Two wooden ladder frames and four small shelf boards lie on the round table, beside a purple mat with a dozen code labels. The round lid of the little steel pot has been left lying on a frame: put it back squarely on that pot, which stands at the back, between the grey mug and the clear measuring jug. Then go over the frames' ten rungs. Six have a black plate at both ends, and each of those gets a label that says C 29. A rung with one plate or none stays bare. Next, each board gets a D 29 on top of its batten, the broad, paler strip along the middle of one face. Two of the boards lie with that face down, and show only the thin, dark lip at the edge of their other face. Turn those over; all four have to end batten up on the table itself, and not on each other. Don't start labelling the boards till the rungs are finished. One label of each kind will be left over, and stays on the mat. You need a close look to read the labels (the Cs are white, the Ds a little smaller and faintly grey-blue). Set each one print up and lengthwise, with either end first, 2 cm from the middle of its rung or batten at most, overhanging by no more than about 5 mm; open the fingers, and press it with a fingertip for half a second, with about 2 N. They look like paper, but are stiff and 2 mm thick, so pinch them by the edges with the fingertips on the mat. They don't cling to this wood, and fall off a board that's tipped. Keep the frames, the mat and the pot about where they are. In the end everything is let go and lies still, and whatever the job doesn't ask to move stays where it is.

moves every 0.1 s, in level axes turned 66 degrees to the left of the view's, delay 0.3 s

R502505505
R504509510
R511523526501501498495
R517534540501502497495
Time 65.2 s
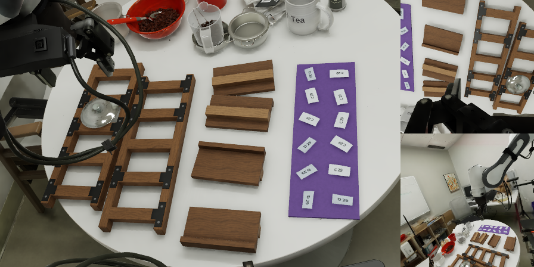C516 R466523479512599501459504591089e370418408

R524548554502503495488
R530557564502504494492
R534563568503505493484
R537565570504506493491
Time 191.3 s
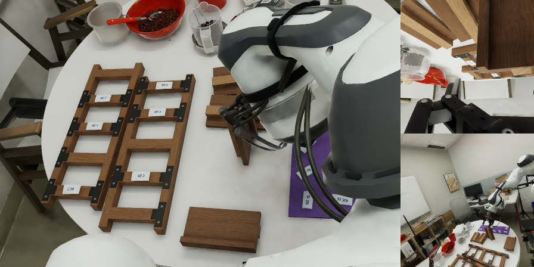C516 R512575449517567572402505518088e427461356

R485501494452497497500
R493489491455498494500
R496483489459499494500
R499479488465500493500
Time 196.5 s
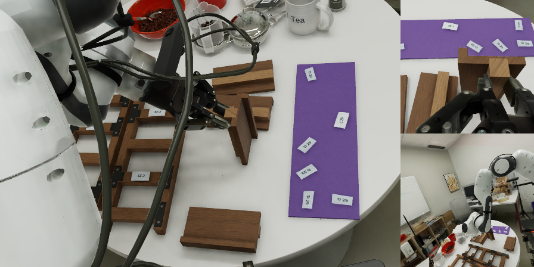C516 R504585447517566427403500477023e434450445

R500481498507499502490
R500482495514497505490
R500484490521496508490
R499487485529494511490
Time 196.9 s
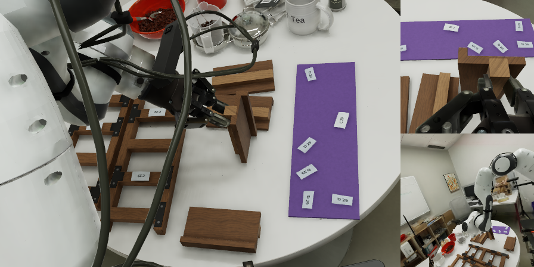C516 R504583448518566428403501476023e433448444

R498489482534493512490
R497494480540492513490
R497499481544490514490
R497506483544490514490
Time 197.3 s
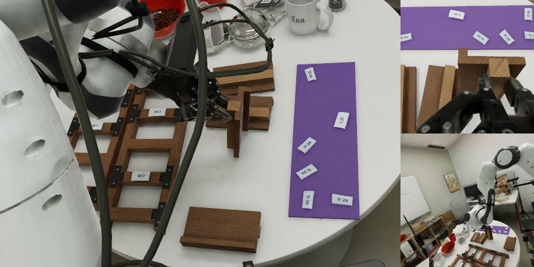C516 R506581446517584448404502472023e430440433

R500506488534491509490
R502512491532491508490
R503510499526492506490
R505520501532491508490
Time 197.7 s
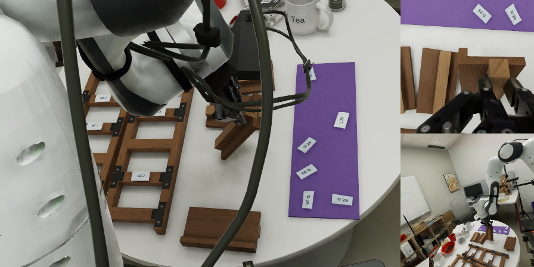C516 R505583439507599488406503466023e429434416

R509530499539490509490
R512538498544490510490
R518543496546491510490
R524540501544493508490
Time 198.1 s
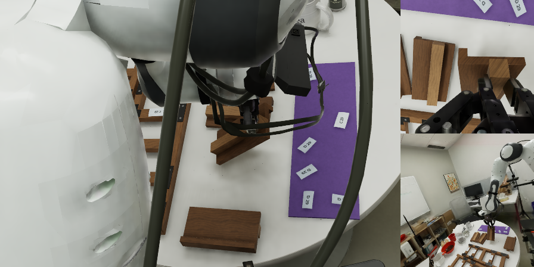C516 R503587435499599514408505461023e432439398

R528536507541495506490
R528526514533496504490
R527516517527497502490
R525505517519498501490
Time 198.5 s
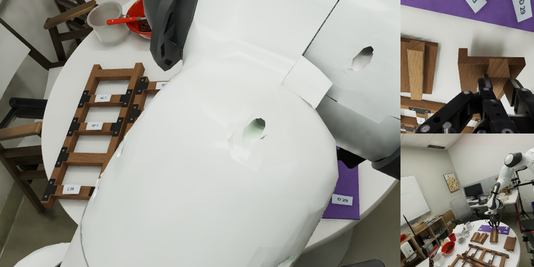C516 R501601429486588546411509456023e437454374

R522497516514499500490
R519492513510499499490
R516490510508499499490
R514489508508499499490
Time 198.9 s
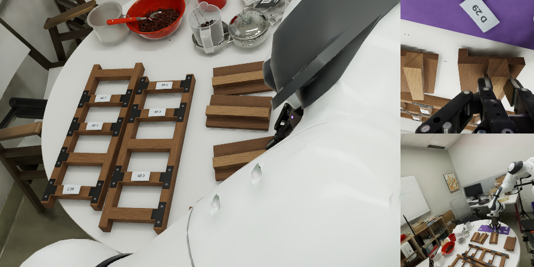C516 R503608431483579559411513457023e439469363

R513490507507499499490
R511492505506500499490
R508496503505500499490
R503499501503500500490
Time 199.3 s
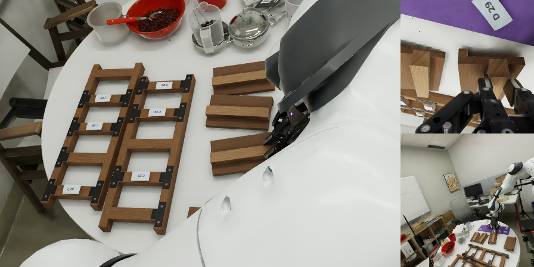C516 R505606432483577562411515457023e440471363

hold
hold
hold
hold
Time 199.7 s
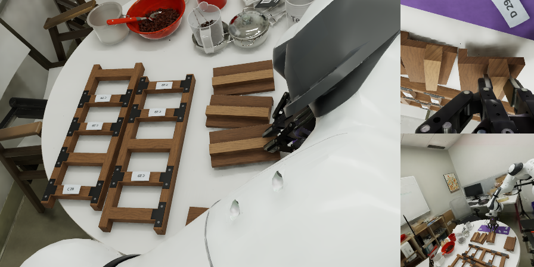C516 R508605433483574565411517457023e440472362

hold
hold
hold
R499500498
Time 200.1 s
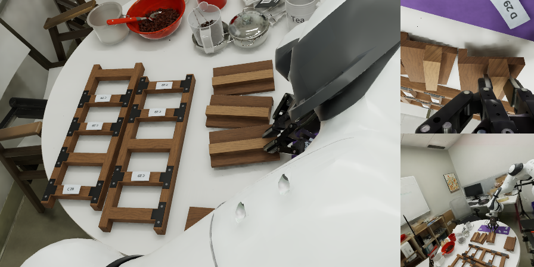C516 R508605433483574565411518457023e440473361

R499500498
R499500498
R495500497
R490501496
R489503496
R488505495
R490507495
R493509495
R495508496
R496508497
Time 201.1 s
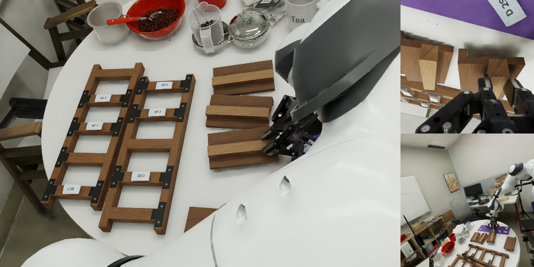C516 R506606433483573566411517458023e440473361

R497507498
R497507498
R497507498499500498518
R498506498499500498518
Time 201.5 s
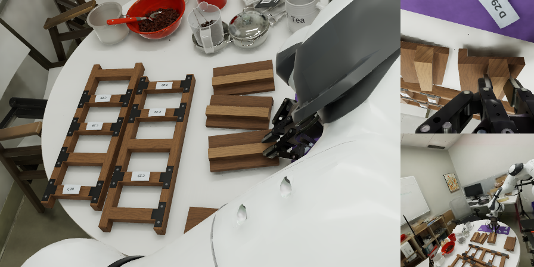C516 R505606433482573566411516458023e440473361

R498505498499500498518
R499504498499500499510
R499499498
R499494499
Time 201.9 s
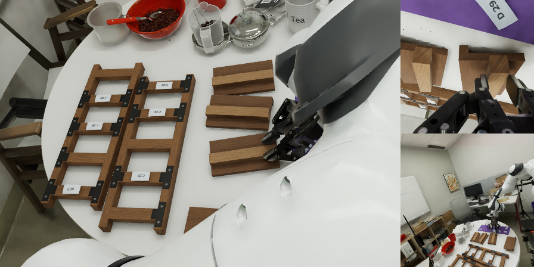C516 R505607433483574565411517458039e439473361

R500483499
R500472499
R484460505498500500500
R467451510496500500500
R442458518489502500500
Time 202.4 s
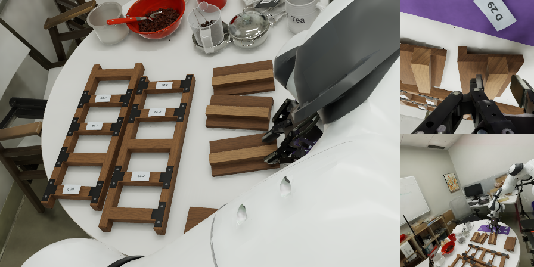C516 R505607433484574565411518458040e439472360

R424468523482504500500
R411481525472506499500
R405489525464507498500
R409495520456509496500
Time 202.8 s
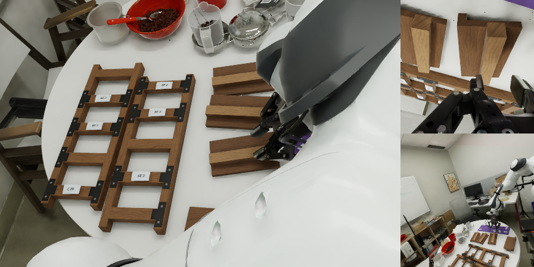C516 R498598437486576563412519456040e434463362

R418497515450509493500
R437499507445511489495e451437710
R452498506441513484495e419459727
R463497508438514480500e388481729
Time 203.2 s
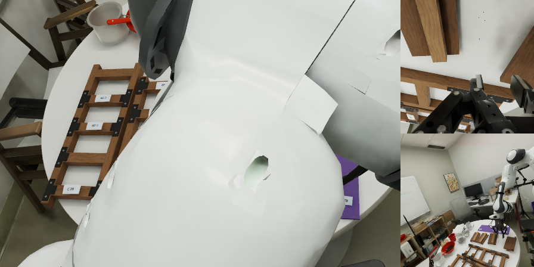C516 R468599447488592537410506456040e432444385

R468496511433516475500e361502726
R473494515430516470500e343519719
R479491517425516466500e327535712
R489486519425515462500e320543698
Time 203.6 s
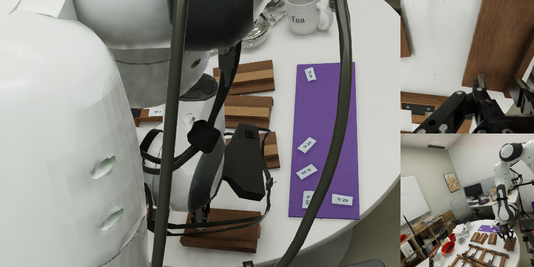C516 R456602446487598512410494457035e430436414

R501482521425513457500e317552683
R515478523431510455500e323553661
R527474527437508453500e331552638
R536471530446505453500e344548614
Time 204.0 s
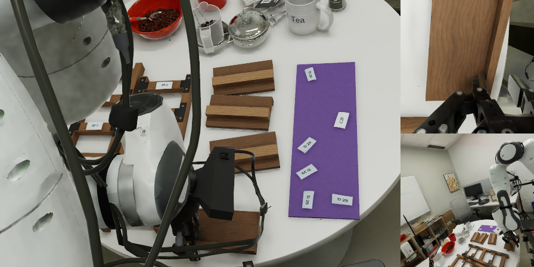C516 R443607444482598488410479462035e424437438

R537473530454503455500e363546592
R538475530464500459500e383541570
R537477529474499464500e409533548
R530483524484499474500e439526530
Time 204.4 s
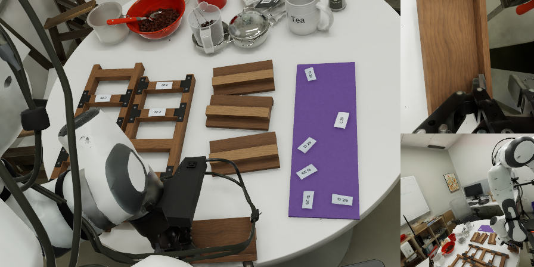C516 R439608443489588455407475474035e404443462

R522492513491501484500
R518497502495503492500
R516498498496504495500
R512498501497503496500
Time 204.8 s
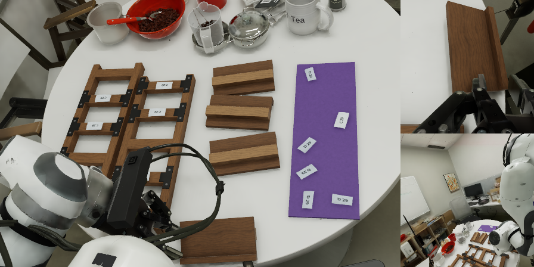C516 R444603451514578439404496473035e382449474

R508498504498503497500
R506499505498503497500
R505499505498502498500
R504500503
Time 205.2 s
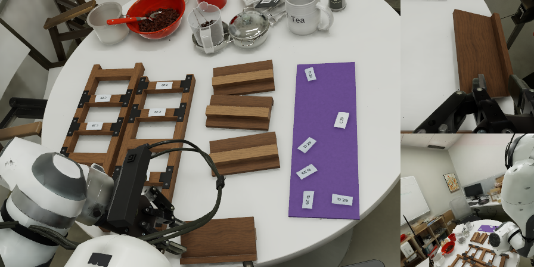C516 R446603449515576437403498474035e381451476

R502501501
hold
R498501499
R497501500
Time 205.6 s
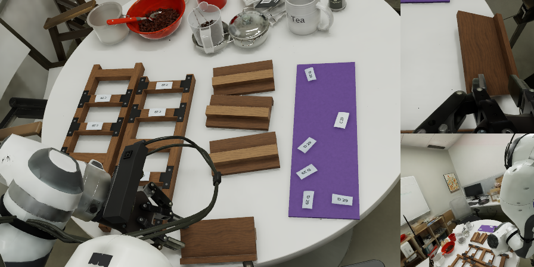C516 R448602450516575436403500476035e381451476

R497501500
R497501501
R498501500
hold
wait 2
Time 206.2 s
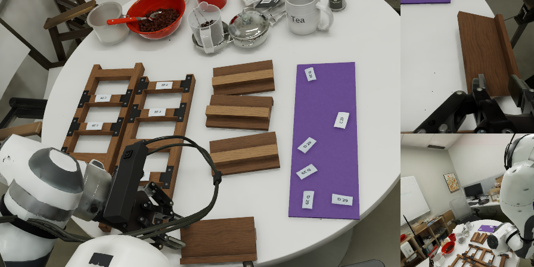C516 R448602450516575435403500476035e381452477

R499496501
R499493502
R497490503501498500527
R496488504501495500527
R494489506501491500540
R492491508501488500540
R491500507502488500531
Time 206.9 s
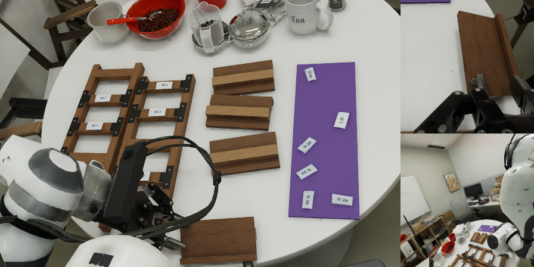C516 R448602450516575435403499475048e380452476

R493508505502489500522
R496509502502493500513
R499508499502495499500
R501505499501497499500
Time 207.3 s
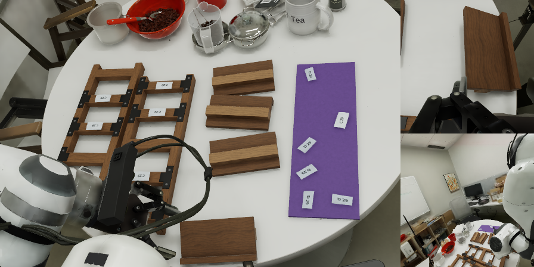C516 R446602453522575437406499465085e378452476

R502503499
R501502499
hold
hold
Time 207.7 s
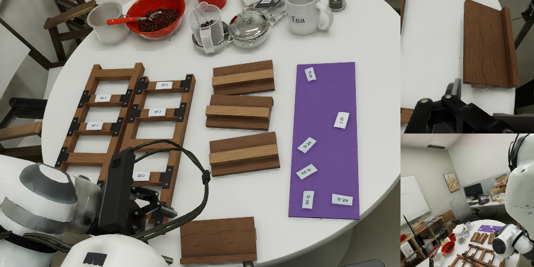C516 R446604453524575438407499463088e377452477

hold
hold
hold
hold
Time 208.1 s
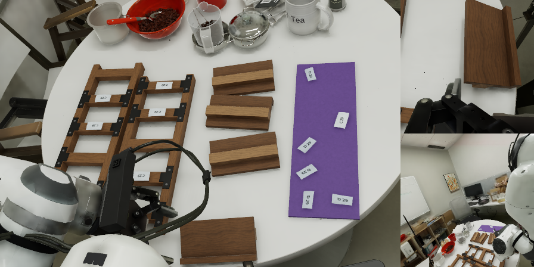C516 R446604453524575439407499462088e377453477

hold
hold
R502499500
R502499500
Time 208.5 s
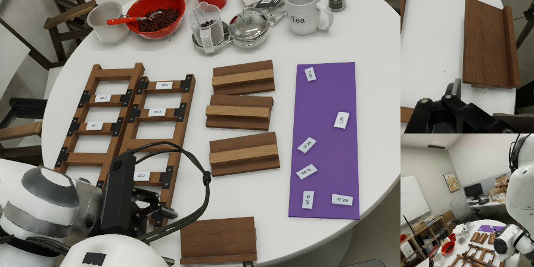C516 R446605453525575439408499461088e376453477

R503499501
R504499501
R506504498
R507510494
R508517489
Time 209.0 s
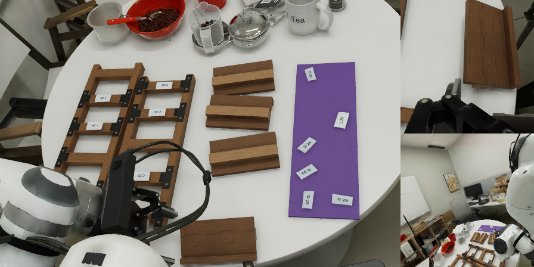C516 R446604453525575439408500461088e376453477

R509522484
R505522484
R501521485
R498516491
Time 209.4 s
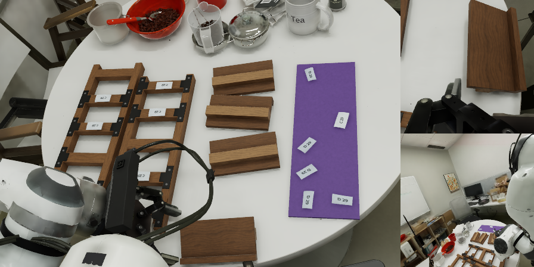C516 R448606451527575439408501461088e376455479

R496511496
R495508500
R495507501501501503500
R495506501501501503473
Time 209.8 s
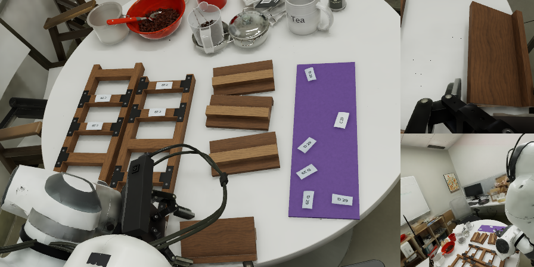C516 R450610447528574439408501460088e378460481

R495506501501502502472
R496505501501502502476
R497504501501501502480
R497504501501501502480
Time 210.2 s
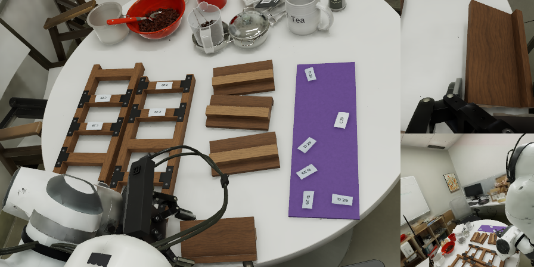C516 R450610446527574439408501460081e378460482

R496504501501501502480
R496496501
R496488501
R498479501504500504490
R499471500507500506490
R502461499514498510490
R502455497520497514490
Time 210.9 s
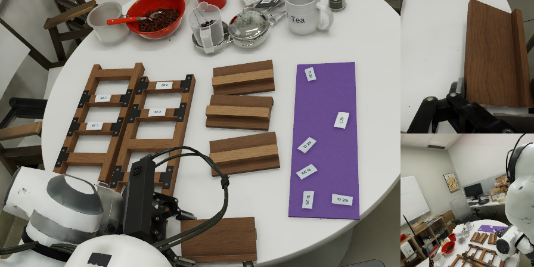C516 R450610447527575439408501461081e379458481

R502451494527496519490
R501448493533495523490
R501446494539494527490
R501444497544494529490
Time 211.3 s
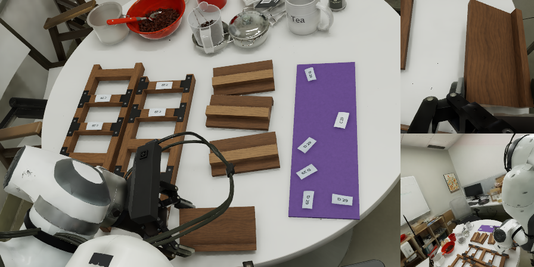C516 R454602446523584450409500458081e387447471

R504445502549492530490e533441354
R509445505554491530490e513459380
R511450505556489530490e509476411
R514455506561487531490e518491436
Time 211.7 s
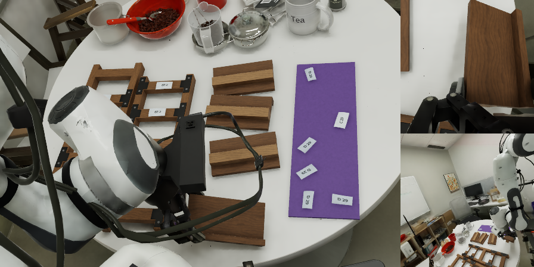C516 R456593442502598478411492455081e403431446

R518463509564487531490e536506456
R523469513566488530490e555520468
R527478516564490525490e568532477
R530488515557491521490e578542478
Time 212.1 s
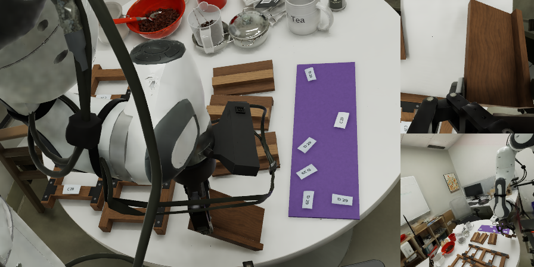C516 R455587438479598506415485450081e410425426

R527503510542493514490e574543476
R517517508526493510490
R505518514515494508490
R499511518509494506490
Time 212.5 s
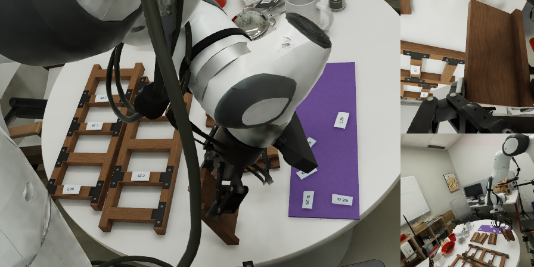C516 R460580439460579547420495441081e419428418

R498502515505495504490
R498496511503496502490
R498494507503497502490
R496494505503497502490
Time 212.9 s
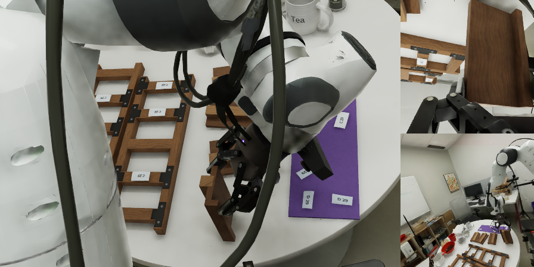C516 R464586440454568557421499438081e433437412

R496495503502498502490
R497498501
R497500500
R498501499
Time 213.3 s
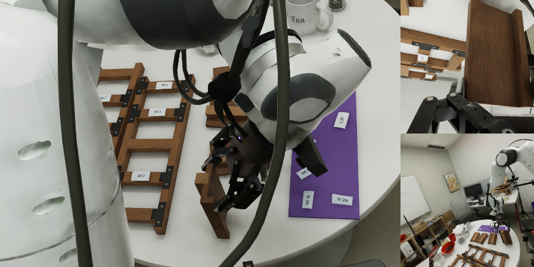C516 R464584442453566558422500437081e433437413

R498501499
R499501499
hold
hold
